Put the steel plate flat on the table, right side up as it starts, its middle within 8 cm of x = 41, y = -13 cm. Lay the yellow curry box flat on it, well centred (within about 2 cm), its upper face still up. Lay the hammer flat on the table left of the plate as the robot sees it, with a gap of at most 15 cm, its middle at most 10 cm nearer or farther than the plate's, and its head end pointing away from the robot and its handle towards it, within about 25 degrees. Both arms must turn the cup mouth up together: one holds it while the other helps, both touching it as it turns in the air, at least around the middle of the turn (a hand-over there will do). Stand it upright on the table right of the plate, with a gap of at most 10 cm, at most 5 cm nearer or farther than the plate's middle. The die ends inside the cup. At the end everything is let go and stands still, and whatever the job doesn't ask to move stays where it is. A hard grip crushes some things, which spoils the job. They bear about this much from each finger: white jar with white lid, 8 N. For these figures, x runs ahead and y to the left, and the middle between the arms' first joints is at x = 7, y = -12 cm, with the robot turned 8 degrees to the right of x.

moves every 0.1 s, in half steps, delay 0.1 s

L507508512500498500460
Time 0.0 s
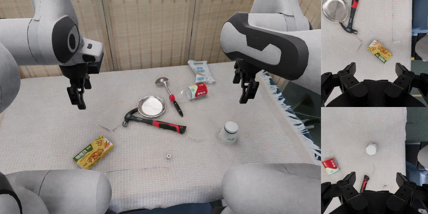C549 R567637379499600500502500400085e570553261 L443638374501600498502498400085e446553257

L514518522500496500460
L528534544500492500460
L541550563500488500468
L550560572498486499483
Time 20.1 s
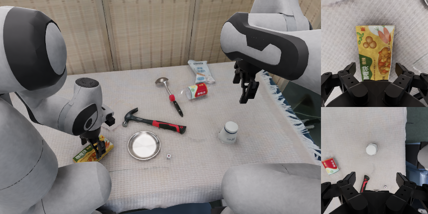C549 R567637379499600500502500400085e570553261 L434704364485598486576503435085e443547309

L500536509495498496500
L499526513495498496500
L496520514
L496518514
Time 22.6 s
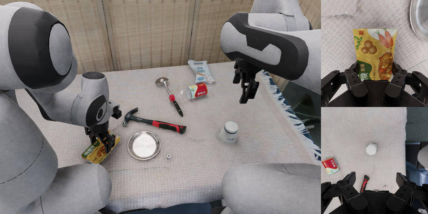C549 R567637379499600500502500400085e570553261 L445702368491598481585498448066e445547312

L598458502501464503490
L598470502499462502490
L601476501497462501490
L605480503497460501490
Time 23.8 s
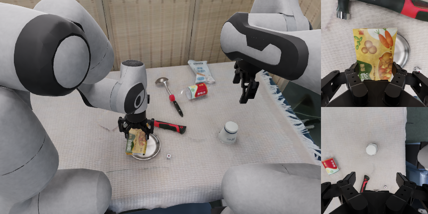C549 R567637379499600500502500400085e570553261 L480698375499598481600500496066e451549315

L535512487496494498490
L526516488
L521516488
L519514489
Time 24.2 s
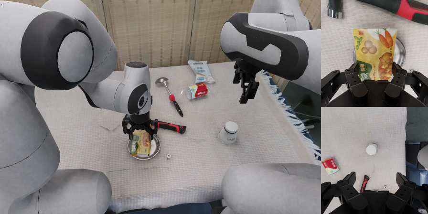C549 R567637379499600500502500400085e570553261 L484701375500598479600499499066e452550319

L515512492
L512510493
L510506493
L507502494
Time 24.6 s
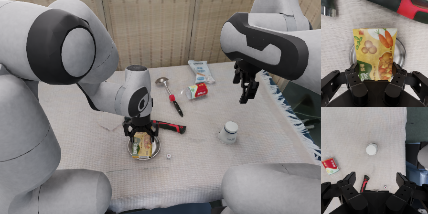C549 R567637379499600500502500400085e570553261 L485704375501598478600498499066e451551323

L507502494
L506498496
L506494496
L507492494
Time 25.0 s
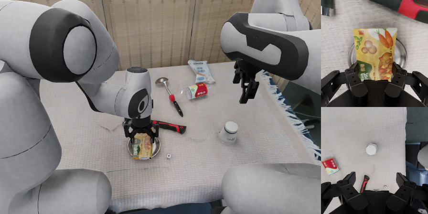C549 R567637379499600500502500400085e570553261 L485706375502598478600498499066e451552325

L507492494
L505492494
L505492494
L505492494
L505492494
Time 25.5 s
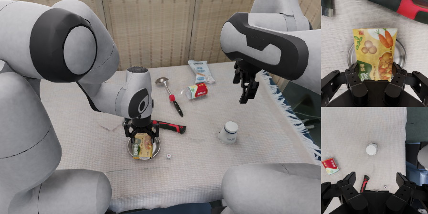C549 R567637379499600500502500400085e570553261 L485706375501598478600499500066e452552325

L500492496
L496492498
L494492499
L491492500
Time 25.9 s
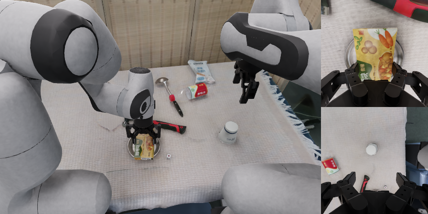C549 R567637379499600500502500400085e570553261 L487705374501598478600499499066e452552324

L494494499
L495494497
L496498494
L497500492
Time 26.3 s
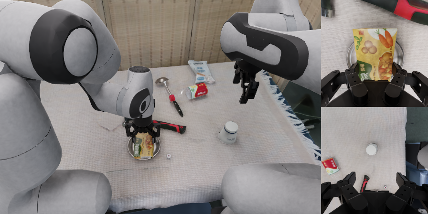C549 R567637379499600500502500400085e570553261 L486705375501598479600499500066e452552324

L497500492
L498500495
hold
hold
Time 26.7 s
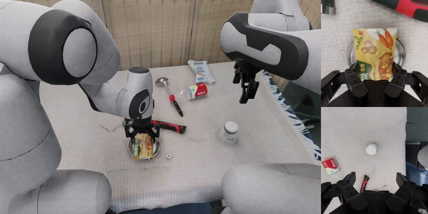C549 R567637379499600500502500400085e570553261 L485705374500598479600500499066e452552323

hold
hold
L502500501500500500519
L502500501500500500519
L502500501500500500519
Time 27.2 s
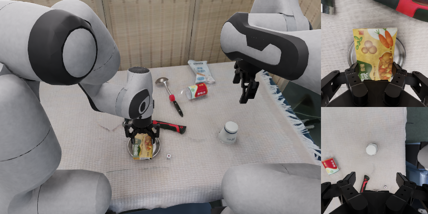C549 R567637379499600500502500400085e570553261 L485705374500598479600500499069e452551323

L502500501500500500513
hold
hold
hold
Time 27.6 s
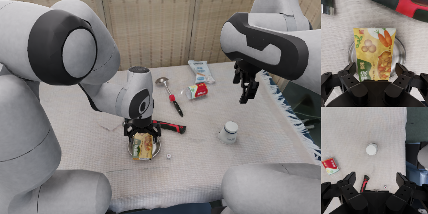C549 R567637379499600500502500400085e570553261 L485704374500598479600500499085e452551322

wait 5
L502490501
L502478501
L501456507500494500467
L500438513502488501467
L499436526505474503468
L497444534507462503483
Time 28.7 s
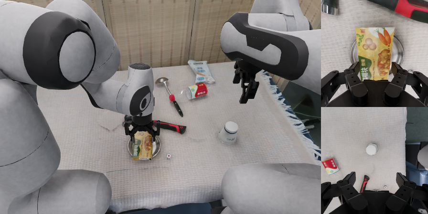C549 R567637379499600500502500400085e570553261 L485700374499598479600501501061e452550319

L497458539508452506500
L497472540506448505500
L497482545507446503500
L493488548507446503500
